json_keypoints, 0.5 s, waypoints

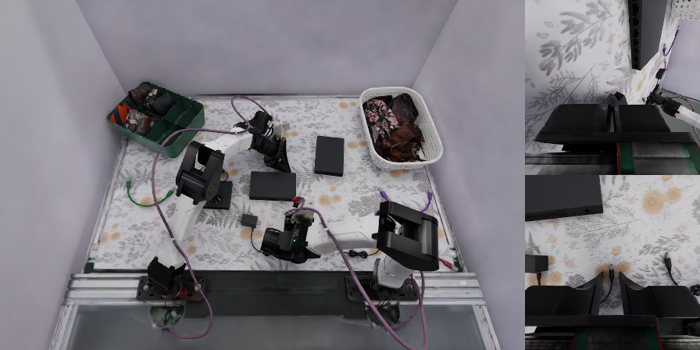R 160 -69 19, 70 -10 -70, -15 -99 -1, 30. L 403 -52 16, -4 -75 -66, -32 -62 72, 0. Camera -188 19 950, 52 2 -85, 0 -100 -2
{"right": {"points": [75.2, -56.4, 103.0, 163.4, -44.1, 18.8, 155.9, -93.3, 18.4]}, "left": {"points": [407.8, 37.9, 95.5, 400.2, -58.2, 23.4, 406.6, -45.9, 9.1]}}

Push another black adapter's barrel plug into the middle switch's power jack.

{"right": {"points": [80.9, -54.8, 119.3, 167.1, -56.6, 35.1, 164.1, -76.4, 34.9]}, "left": {"points": [409.0, 37.3, 97.3, 401.7, -59.1, 25.5, 408.3, -46.8, 11.2]}}
